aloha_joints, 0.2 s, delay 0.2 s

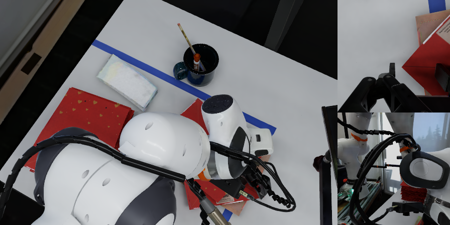R joints -11 26 -25 -129 -35 148 33, 381 -367 58, -28 -38 -88, 53 70 -47, 62. Camera 50 -183 1251, 40 5 -91, 12 -99 0
[-0.186, 0.453, -0.434, -2.258, -0.605, 2.577, 0.582, 0.70]

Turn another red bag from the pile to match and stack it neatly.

[-0.117, 0.406, -0.360, -2.169, -0.481, 2.304, 0.585, 0.70]
